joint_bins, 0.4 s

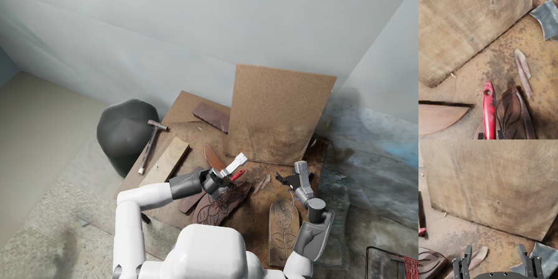R joints -6 15 25 -115 -12 52 50, 468 -325 192, 79 21 -58, 26 -97 0, 70. L joints -59 19 82 -92 -94 50 39, 442 -79 112, 34 -36 -87, -72 -69 0, 21. Camera 18 25 1260, 49 1 -87, 7 -100 2

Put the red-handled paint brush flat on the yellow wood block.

128 128 128 128 128 128 128 255 121 146 129 130 132 125 110 0
